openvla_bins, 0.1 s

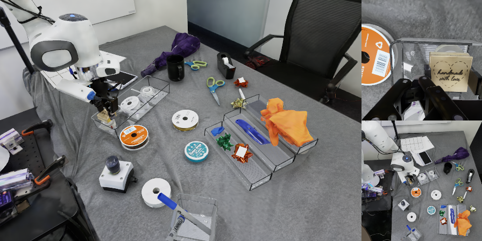R -270 -23 859, 5 74 68, -84 -33 43, 52. Camera 612, -5 -74 -67

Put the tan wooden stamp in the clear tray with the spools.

128 129 129 128 128 128 35
